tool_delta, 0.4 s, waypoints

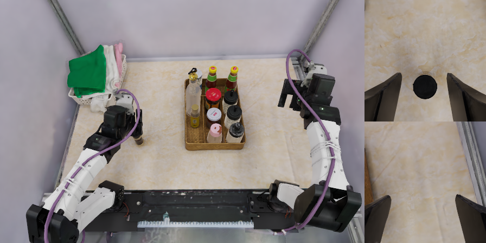R 394 726 500, 17 59 79, 98 0 -21, 87. L -227 795 456, 10 57 81, 99 0 -12, 63. Camera 952, -3 87 50, 100 4 0

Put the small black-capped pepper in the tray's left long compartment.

R500500500500500500501 L486503505490498508500
